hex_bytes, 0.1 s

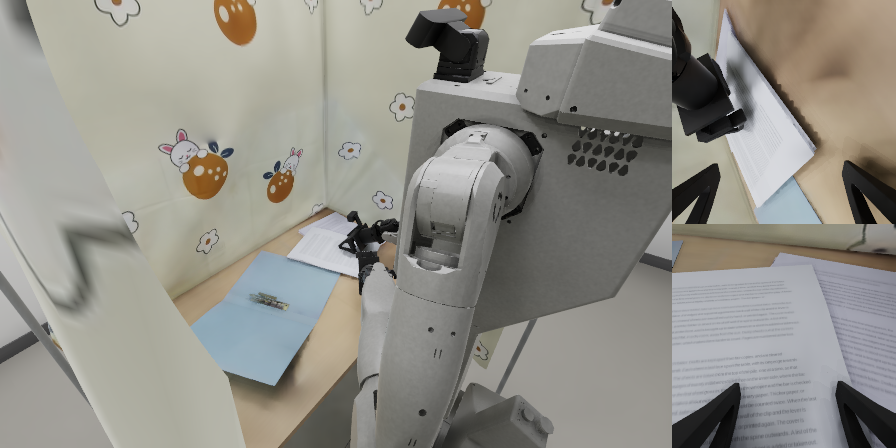R 38 803 1056, -74 54 41, 49 1 87, 71. L 96 772 851, -8 60 80, 6 80 -59, 89. Camera 830, 0 56 83, 100 0 0

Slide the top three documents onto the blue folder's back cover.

8077FA8008008008003237F27F08238017FE7F801D
